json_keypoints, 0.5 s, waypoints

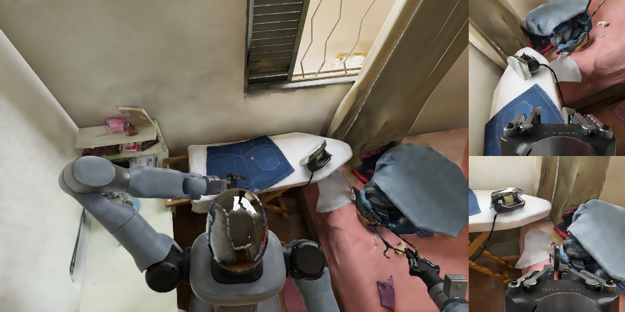R 32 -645 504, 78 -14 -61, -9 -99 11, 7. L 361 -77 481, 32 -72 -61, -87 3 -49, 34. Camera -152 16 1485, 55 -4 -83, -7 -100 0
{"right": {"points": [-61.3, -628.0, 577.4, 33.5, -631.6, 502.6, 30.9, -658.5, 505.5]}, "left": {"points": [323.2, 9.7, 554.9, 337.7, -76.2, 468.1, 384.8, -77.8, 494.3]}}

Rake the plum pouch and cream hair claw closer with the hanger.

{"right": {"points": [-66.9, -611.0, 605.8, 47.1, -612.4, 567.2, 44.6, -632.2, 565.6]}, "left": {"points": [323.3, 9.6, 554.9, 337.2, -76.3, 467.8, 385.3, -77.9, 494.5]}}
